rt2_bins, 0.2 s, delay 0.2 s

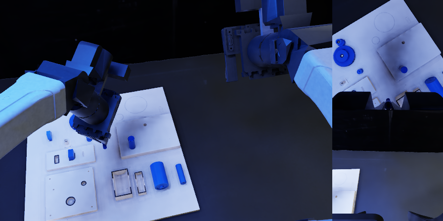R 337 -247 228, 74 2 -68, 2 -100 -1, 74. L 299 73 114, 35 -21 -91, -49 -87 1, 10. Camera -122 5 725, 61 -11 -78, -18 -98 0

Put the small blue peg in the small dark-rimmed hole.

0 128 128 128 128 128 128 0 115 143 120 132 133 133 255
